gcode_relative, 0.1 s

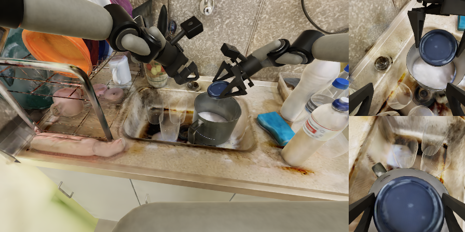R 533 -99 119, -7 72 -69, 100 9 -1, 82. L 534 10 192, 44 -64 -63, -88 -43 -18, 89. Base. Camera 65 60 462, 70 -2 -72, -1 -100 1

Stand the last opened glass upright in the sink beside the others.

T1 G91 G1 X-2.6 Y9.3 Z-46.0 A-3.2 B0.1 C-0.1 S68.1
T2 G91 G1 X0.0 Y0.0 Z0.0 A0.0 B0.0 C0.0 S89.8
